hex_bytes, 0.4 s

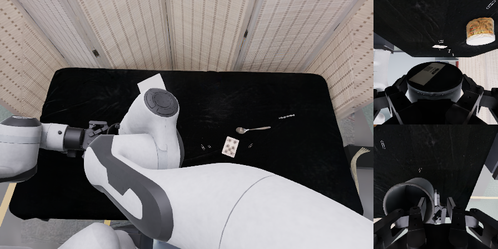R -211 611 193, -49 87 0, 0 -1 -100, 36. L -266 688 239, 94 35 1, -2 0 100, 80. Camera 861, -1 91 41, 100 1 0

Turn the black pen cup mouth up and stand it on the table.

8088048107F78038029428047FF802800800800872
